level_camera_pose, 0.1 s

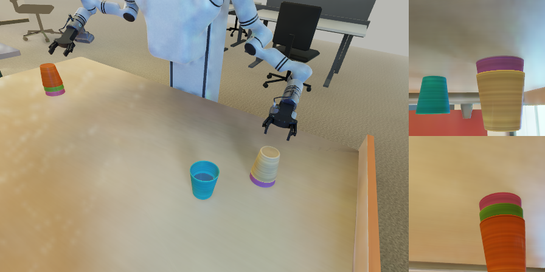R -607 354 1064, -16 47 -87, 98 0 -18, 64. L 252 393 597, -41 22 -89, 91 0 -42, 63. Camera 513, 4 58 81, 100 -8 0
R348589516484547413598500482064 L563598399459522411591500458063

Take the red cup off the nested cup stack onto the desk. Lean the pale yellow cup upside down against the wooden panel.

R348589515 L563599399459522412590500457064
